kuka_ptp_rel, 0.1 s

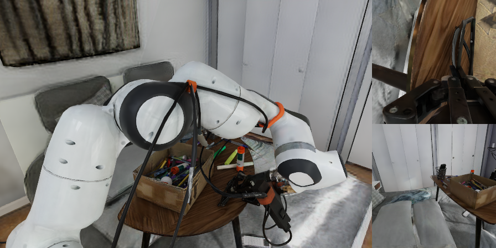R joints -7 26 -28 -105 48 84 -61, 498 -109 22, -11 80 -59, -10 59 80, 5. Camera -52 -349 590, 71 53 -45, 58 -81 -5

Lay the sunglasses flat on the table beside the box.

PTP_REL {A1 -0.25, A2 -0.08, A3 0.32, A4 0.03, A5 -0.11, A6 0.05, A7 0.11}
GRIP(0.0)
